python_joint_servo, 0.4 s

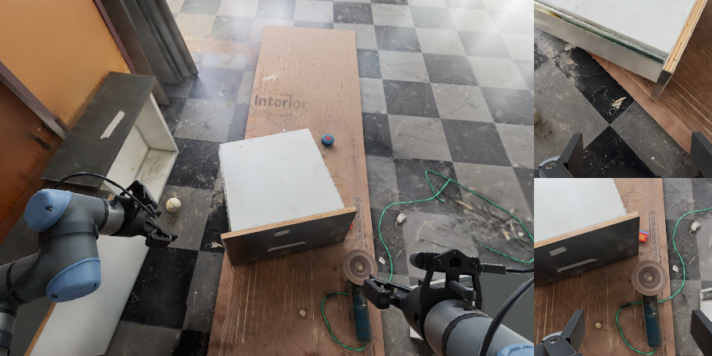R joints -72 -53 -112 -78 83 15, 365 -308 543, 47 1 -88, 0 -100 -1, 88. L joints -61 -78 -116 -71 64 70, 478 230 377, 26 -35 -90, -69 -72 9, 88. Camera 256 -72 1091, 49 5 -87, 11 -99 0
right.servo_j([-1.261, -0.926, -1.959, -1.356, 1.440, 0.260])
right.gripper.move(0.088)
left.servo_j([-1.065, -1.370, -2.030, -1.244, 1.119, 1.214])
left.gripper.move(0.088)

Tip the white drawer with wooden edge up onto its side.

left.servo_j([-1.241, -1.674, -2.080, -1.100, 1.048, 1.542])
